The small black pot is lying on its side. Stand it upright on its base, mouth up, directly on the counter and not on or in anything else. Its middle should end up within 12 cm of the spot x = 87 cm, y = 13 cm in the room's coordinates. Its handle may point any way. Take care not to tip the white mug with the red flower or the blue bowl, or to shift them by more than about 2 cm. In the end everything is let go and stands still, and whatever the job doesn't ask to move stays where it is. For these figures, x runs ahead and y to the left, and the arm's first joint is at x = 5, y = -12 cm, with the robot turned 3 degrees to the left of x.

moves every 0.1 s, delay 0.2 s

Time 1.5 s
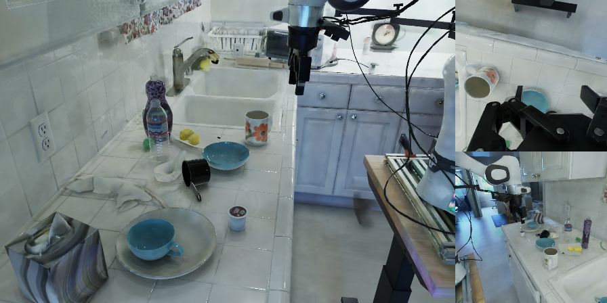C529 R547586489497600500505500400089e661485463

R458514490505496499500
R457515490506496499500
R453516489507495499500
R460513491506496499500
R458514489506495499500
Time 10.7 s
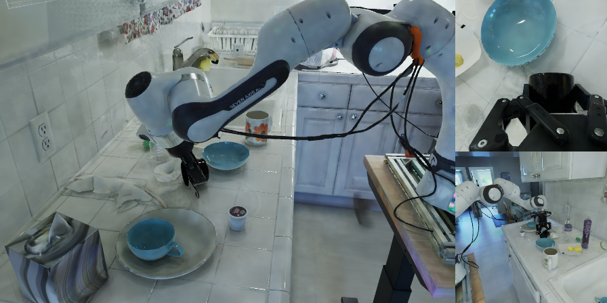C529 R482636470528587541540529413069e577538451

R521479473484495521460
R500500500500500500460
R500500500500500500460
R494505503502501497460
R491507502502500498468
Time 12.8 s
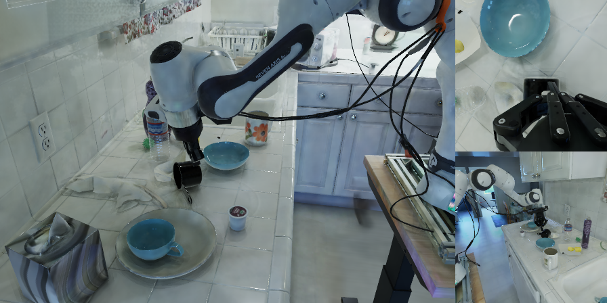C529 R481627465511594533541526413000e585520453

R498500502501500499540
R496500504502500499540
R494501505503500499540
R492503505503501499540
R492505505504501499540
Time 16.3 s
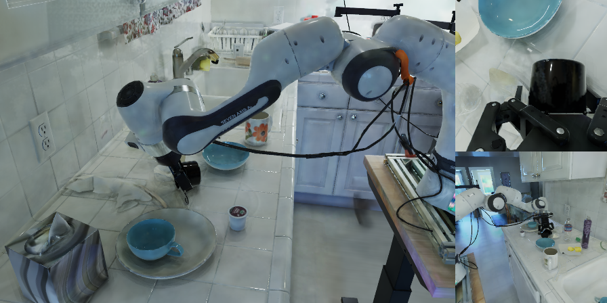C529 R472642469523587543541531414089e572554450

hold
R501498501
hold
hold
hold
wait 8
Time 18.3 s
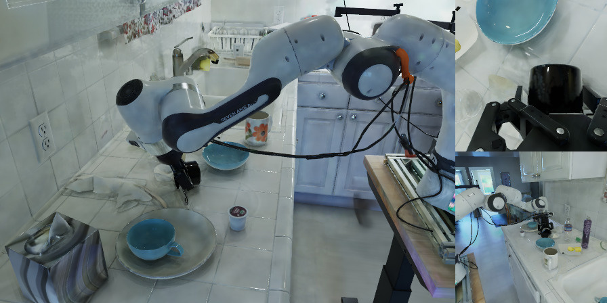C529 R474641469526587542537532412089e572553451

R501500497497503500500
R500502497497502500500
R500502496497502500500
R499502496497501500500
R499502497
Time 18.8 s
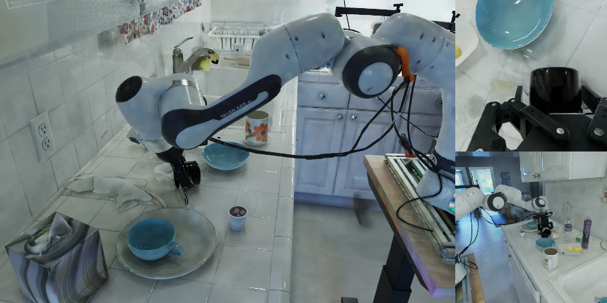C529 R475640469527587541533532411089e572553451

R498501498
R498501499
R498501500
R498502501
R499503501
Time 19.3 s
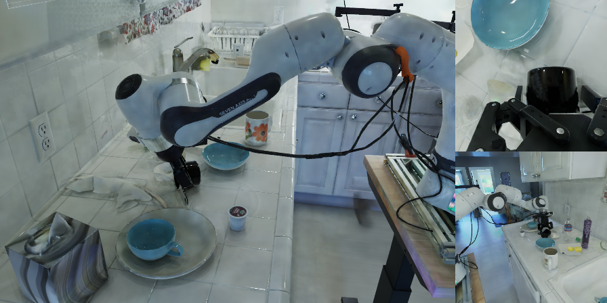C529 R475640468527588539532530410089e572553451

R499503501
R499503501
R499502501
hold
hold
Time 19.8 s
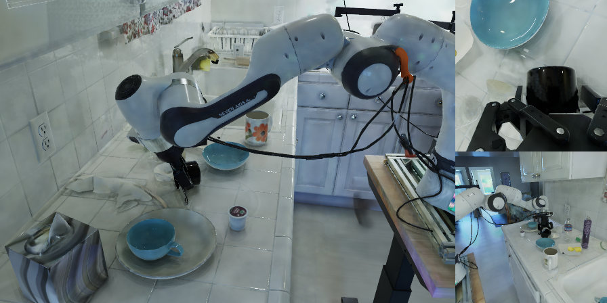C529 R475640468527588539532529410089e572553451

hold
hold
hold
hold
R500499500500500500460
R500499500500500500460
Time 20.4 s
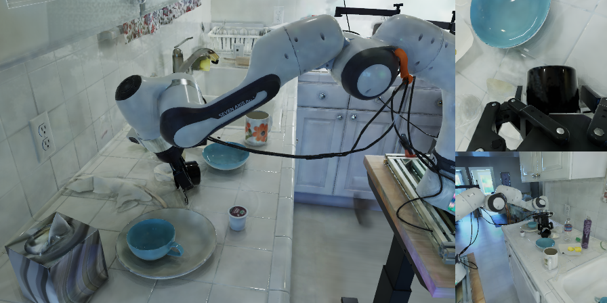C529 R475641468527588539533529410089e572554451

R500499500500500500460
R500500500500500500460
R500500500500500500460
R501500500500500500460
R501500500500500500460
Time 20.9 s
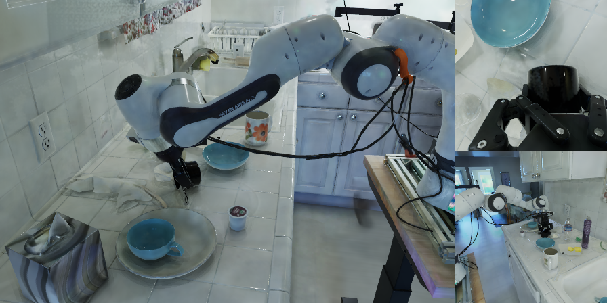C529 R474640468527588539533529410073e572553451

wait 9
R500490499499500502490
R500481498498499503490
R502475499496498506490
R506472499494497509490
R511474500491496513490
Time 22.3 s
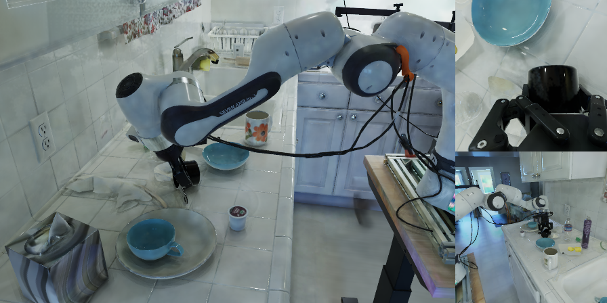C529 R473639468525589538533529410073e573550452

R517476500488496515490
R520478497486495517490
R523480494485494518490
R517482488484493520490
R511483482484493521490
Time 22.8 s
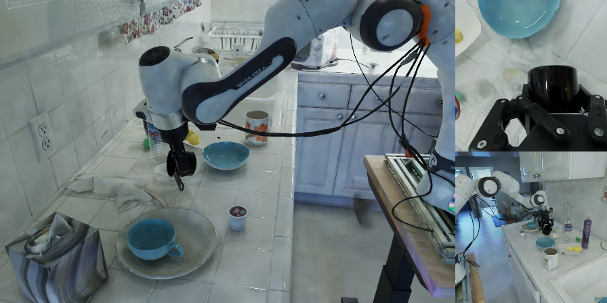C529 R470632469504596529533526409073e580528455

R499483475484494521490
R489484470484494522490
R479486466485494520490
R473488465487495519490
R471490468489496516490
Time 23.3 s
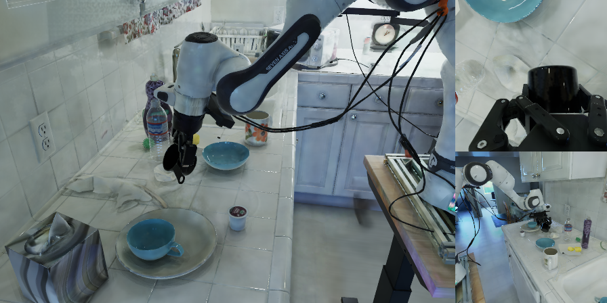C529 R468627462475596509534517407073e590513461

R467492467490496515490
R463495467490497514490
R458498466490497514490
R463501475492498511490
R459502475492498511490
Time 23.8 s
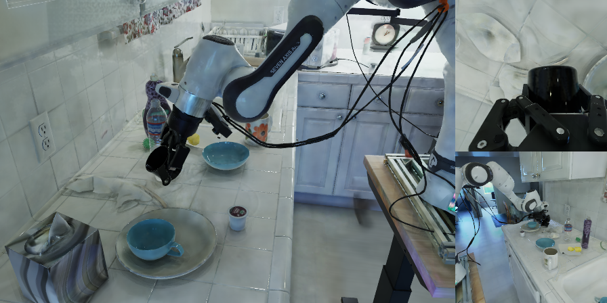C529 R459622449456590494535511407073e590513463

R455503474492498512490
R450502470491498513490
R456503475492498511490
R454506474492498511490
R452508474492499512490
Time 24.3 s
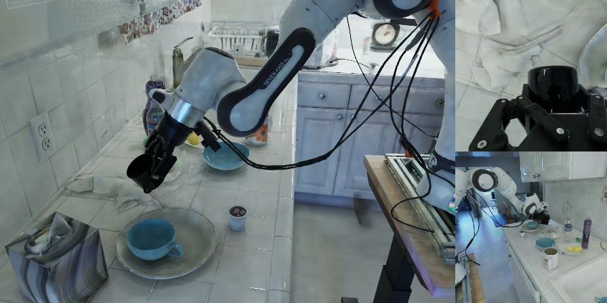C529 R449622439444582485535508407073e585520463

R448509471491499514490
R455509476492499512490
R455515476492499512490
R456517479492500512490
R457517481492500512490
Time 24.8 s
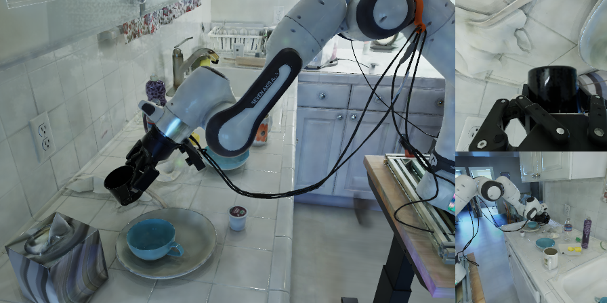C529 R438625428435572477537504407073e578532463

R462520485493500510490
R467521490495500508490
R471519495497501506490
R475515498498501506490
R479509499499500505490
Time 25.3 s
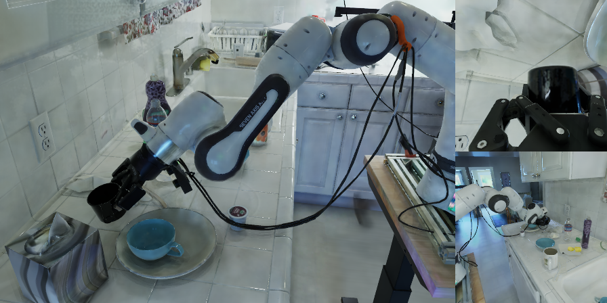C529 R430631421429564472537500407073e573546462

R482507498499500504490
R485507498500500504490
R486509499500500503490
R488511499500500503490
R489511499
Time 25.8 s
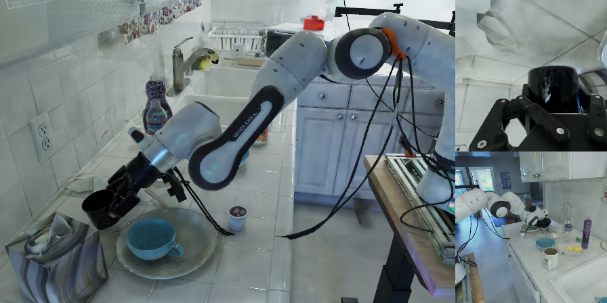C529 R426635420427562471536499407073e572554462

R489510499
R490507500501499503490
R490504500501499503490
R490502500
R490501501
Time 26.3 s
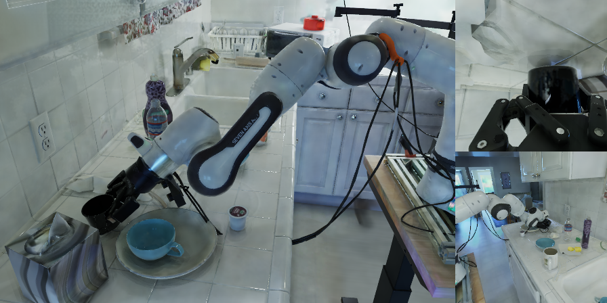C529 R426638420427562471536499407073e571557461

R491501501
R492502501
R492502501
R493500502
R495499502
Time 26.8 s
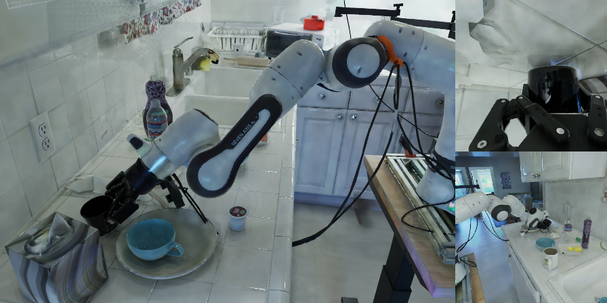C529 R425638419426561471537500407073e571559461

R497499501
hold
hold
R501499498
R502499499
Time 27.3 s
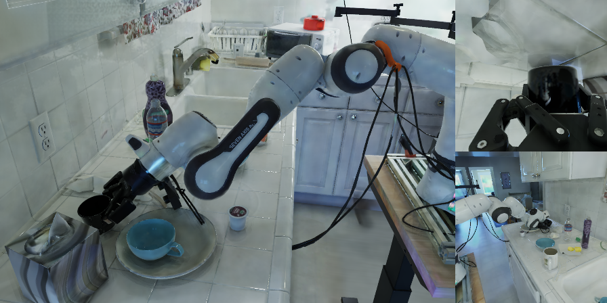C529 R423638420425560471537501407073e571562461

hold
hold
hold
hold
hold
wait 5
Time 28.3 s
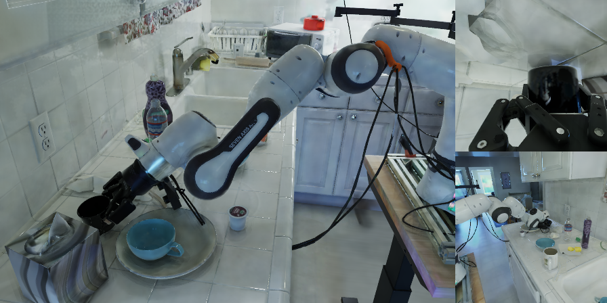C529 R423638420426560471537500407073e571562460

hold
hold
hold
hold
hold
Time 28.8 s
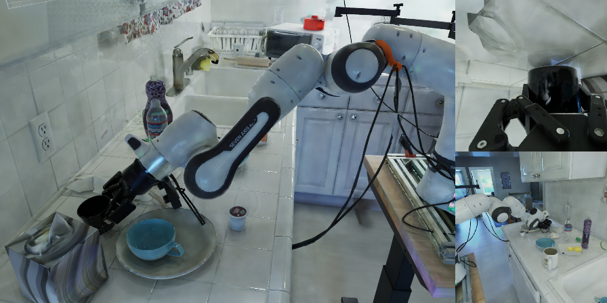C529 R423638419426560471537500407073e571561460

hold
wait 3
R499502500
R499504500
R499504500499501500516
R499503500499501500516
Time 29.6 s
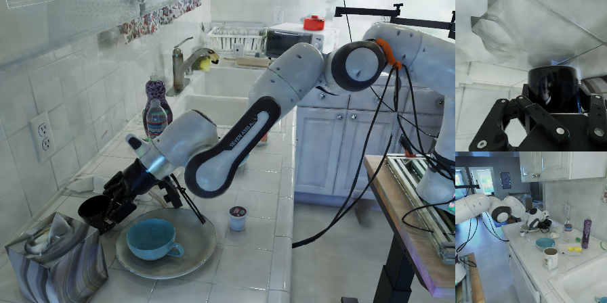C529 R424638420426560471537500407073e571561461

R499503500499501500516
R499503500499501500510
R499503500
R499503500
R498503500
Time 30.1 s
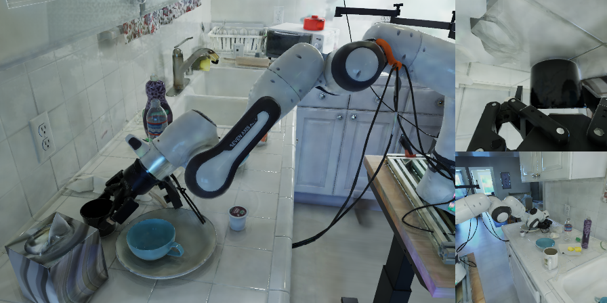C529 R424638420426561471537500407089e571561461

R498503500
R498502500
R498501500
R497499500
R497498500
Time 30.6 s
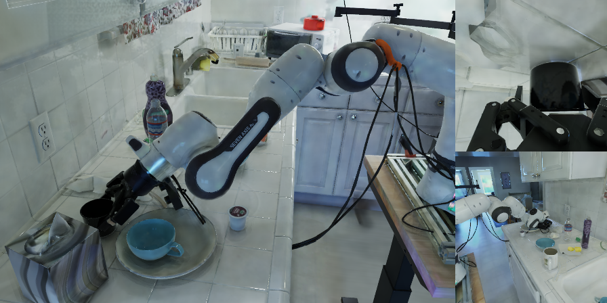C529 R424639420426561471537499407089e571561461

R502497502
R507497503
R518494507
R528492510
R540479513
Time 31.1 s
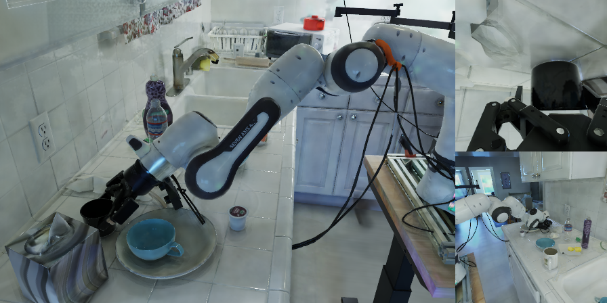C529 R424639420425560471536500407089e571560461

R548464514
R553446513501498498500
R557435512501497497500
R550449507501497496500
R548456505501497496500
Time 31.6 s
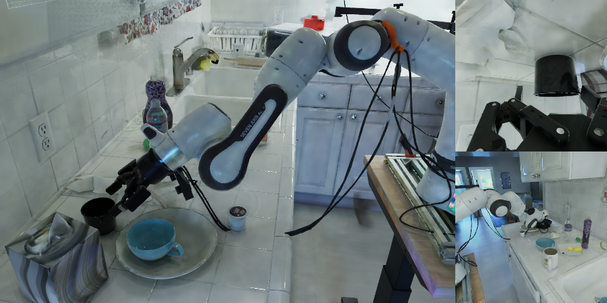C529 R431631426423557472534500406089e573549467

R545463504501497496500
R537476501501498496500
R530485499501498497500
R524493497501498497500
R520498496501498497500
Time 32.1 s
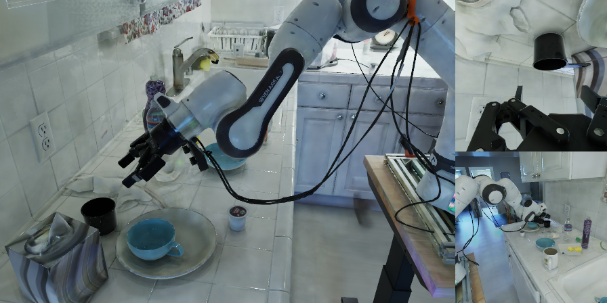C529 R439615429424558472535500406089e580531472

R517499496501498498500
R515498497
R513497498
R510498498
R507499498
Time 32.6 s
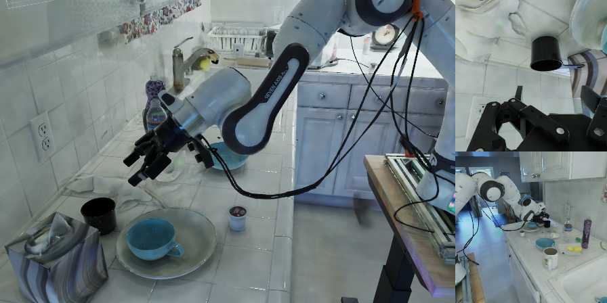C529 R443614429425559471535500406089e582527472

R503501498
R500502498
R498501499
R497501500
R497500500
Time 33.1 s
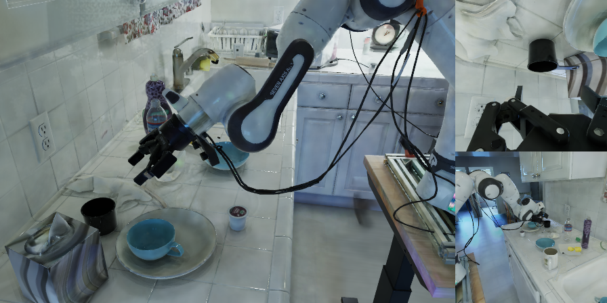C529 R446614428426560471536500407089e583525473

R497500500
R497501500
R497501500
R497501500
R497501500
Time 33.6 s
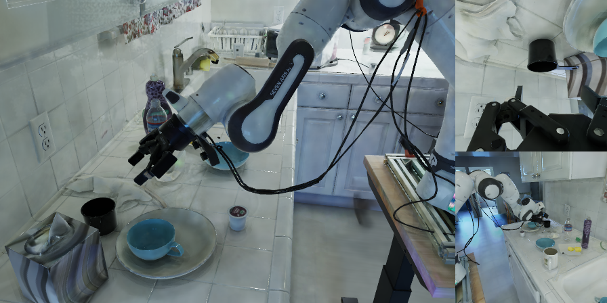C529 R446614428426560471537500407089e583525473

R497501500
R497501500
R497501500
R497501500
R498500499
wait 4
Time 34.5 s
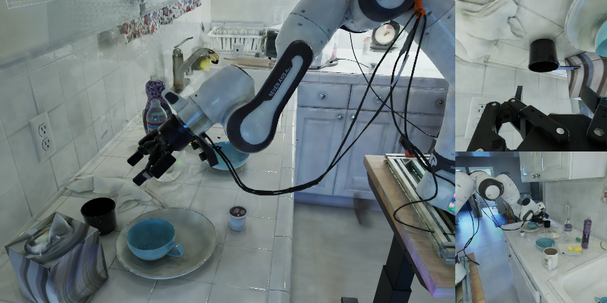C529 R445614429426560471536500407089e583526473

hold
hold
hold
hold
hold
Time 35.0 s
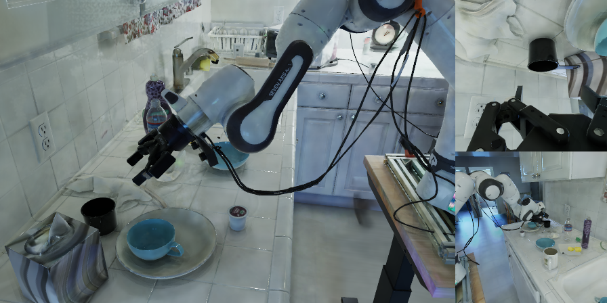C529 R445614428426560471536500407089e583526473

hold
hold
hold
hold
hold
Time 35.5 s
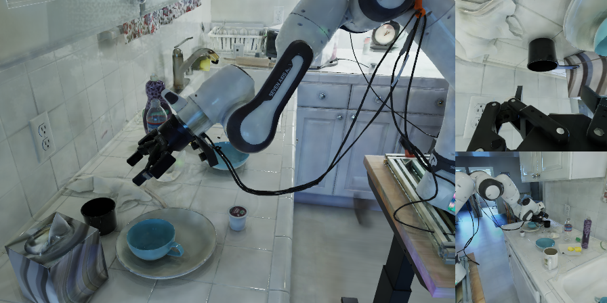C529 R445614428426560471537500407089e583526473

done
